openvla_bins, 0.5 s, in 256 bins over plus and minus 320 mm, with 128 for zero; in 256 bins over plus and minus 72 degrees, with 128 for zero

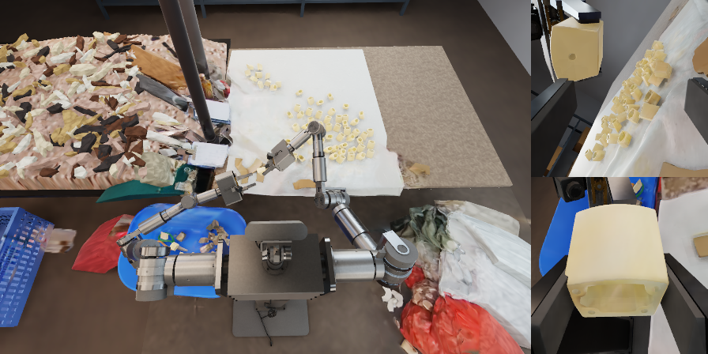R -4 -30 1248, -72 62 31, -12 -55 83, 34. L -66 14 1270, 93 -35 11, 25 82 52, 52. Camera 1518, 0 -47 -88

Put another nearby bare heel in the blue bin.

128 128 128 128 128 128 71 131 123 122 134 130 126 165
